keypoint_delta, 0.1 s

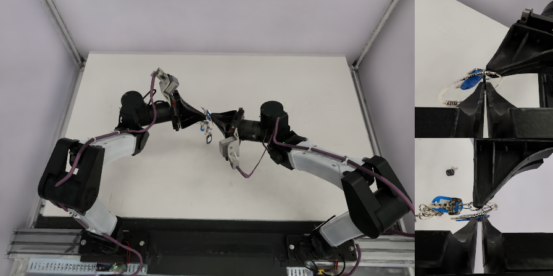R 17 743 493, -95 18 26, -9 -94 34, 2. L -20 743 506, 97 2 25, 24 -37 -90, 2. Camera 956, 0 87 50, 100 0 0

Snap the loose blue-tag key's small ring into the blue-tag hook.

R495500497501498503502506500 L500500499499502503501498495
